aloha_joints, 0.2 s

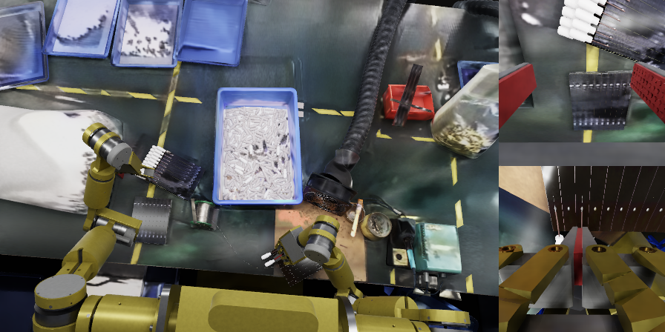R joints -93 114 -154 124 4 -135 -55, 195 -80 47, -17 26 -95, -84 -54 0, 0. L joints -122 -84 109 -116 -25 143 -33, 413 421 131, 1 0 -100, -2 -100 0, 83. Camera 79 30 1268, 34 1 -94, 8 -100 2
[-2.137, -1.472, 1.907, -2.030, -0.440, 2.494, -0.580, 1.00, -1.619, 1.983, -2.696, 2.169, 0.064, -2.354, -0.953, 0.00]

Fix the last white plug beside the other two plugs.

[-2.137, -1.472, 1.907, -2.030, -0.440, 2.494, -0.580, 1.00, -1.625, 1.937, -2.706, 2.168, 0.077, -2.306, -0.937, 0.00]
